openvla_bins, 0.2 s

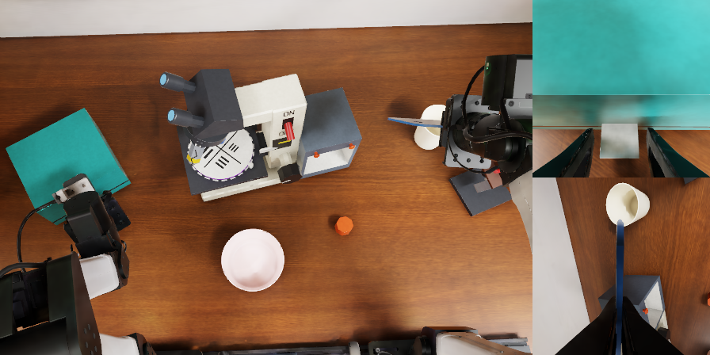R 291 -81 708, 0 -19 98, -6 98 19, 4. L -350 58 895, -43 -36 82, 83 -51 21, 43. Camera 888, 1 -37 -93

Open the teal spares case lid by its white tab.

128 128 128 128 128 128 0 128 128 128 128 128 128 106
